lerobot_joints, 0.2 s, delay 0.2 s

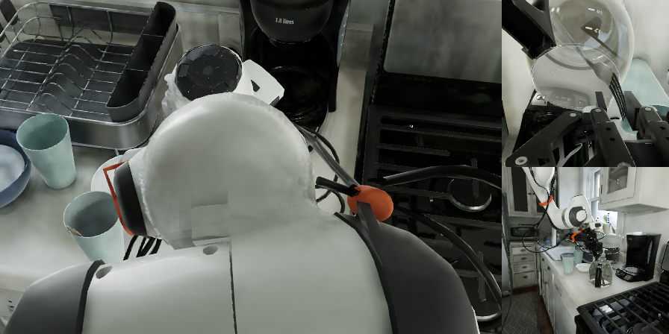R joints 3 6 -19 -134 -8 165 12, 598 -168 176, 40 -18 -90, 34 94 -4, 24. Camera 3 9 906, 60 -21 -77, -35 -94 -2
{"j1.pos": 3.2, "j2.pos": 6.1, "j3.pos": -18.9, "j4.pos": -133.7, "j5.pos": -8.3, "j6.pos": 165.0, "j7.pos": 12.1, "grip.pos": 28}

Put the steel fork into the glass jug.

{"j1.pos": 3.7, "j2.pos": -7.1, "j3.pos": -18.5, "j4.pos": -138.2, "j5.pos": -16.4, "j6.pos": 156.1, "j7.pos": 18.1, "grip.pos": 44}
